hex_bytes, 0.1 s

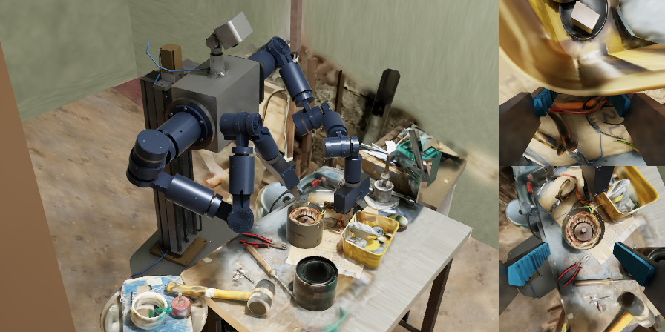R 127 1073 1437, 37 90 21, 48 0 -88, 81. L 354 1279 1527, 6 100 -5, -64 0 -77, 54. Base. Head 5 58. Camera 1295, 0 56 83, 100 0 0

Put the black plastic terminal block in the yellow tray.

80080080080080080020C7E37DC7DB800800800DB1800800800800800
